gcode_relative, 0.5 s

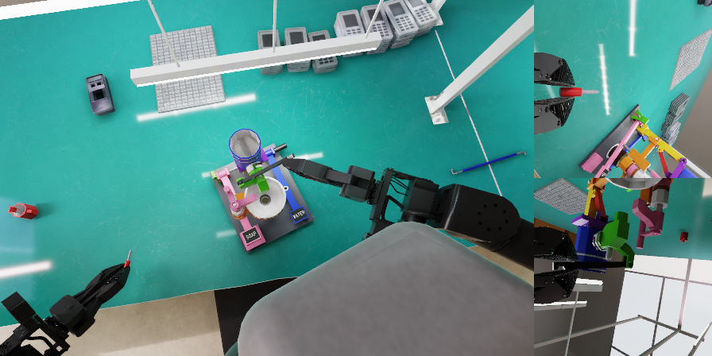R 347 -29 288, 53 85 -9, -11 17 98, 9. L 230 407 63, 59 -67 -45, -49 -74 46, 11. Camera 168 51 861, 27 -6 -96, -21 -98 0

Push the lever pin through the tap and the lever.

T1 G91 G1 X0.0 Y0.0 Z0.0 A0.0 B0.0 C0.0 S0.0
T2 G91 G1 X19.4 Y-176.4 Z99.1 A-40.0 B7.2 C10.5 S0.0
